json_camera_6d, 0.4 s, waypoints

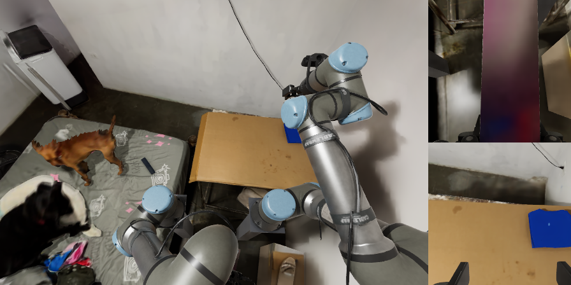R 338 -182 768, 3 7 100, 100 4 -3, 88. L 72 672 934, 10 26 96, 95 26 -17, 48. Camera 1874, 1 -53 -85
{"right": {"position": [0.338, -0.182, 0.768], "rotation": [0.046, -0.997, 0.068, 0.999, 0.044, -0.031], "gripper": 0.088}, "left": {"position": [0.072, 0.672, 0.934], "rotation": [0.290, -0.931, 0.222, 0.952, 0.257, -0.167], "gripper": 0.048}}

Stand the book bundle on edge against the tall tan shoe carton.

{"right": {"position": [0.338, -0.182, 0.768], "rotation": [0.046, -0.997, 0.067, 0.999, 0.044, -0.031], "gripper": 0.088}, "left": {"position": [0.167, 0.694, 0.973], "rotation": [0.252, -0.940, 0.230, 0.964, 0.223, -0.145], "gripper": 0.009}}
